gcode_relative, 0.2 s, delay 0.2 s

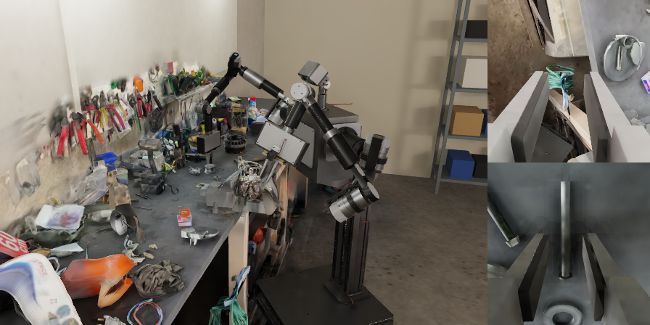R 390 -447 23, -1 0 -100, -77 -64 1, 18. L 444 428 286, 43 -7 -90, 60 -72 34, 18. Camera 948 1616 805, -32 -88 -34, -94 34 0

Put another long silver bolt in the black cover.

T1 G91 G1 X0.0 Y0.0 Z-1.6 A0.0 B0.0 C0.0 S18.6
T2 G91 G1 X0.0 Y0.0 Z0.0 A0.0 B0.0 C0.0 S17.3
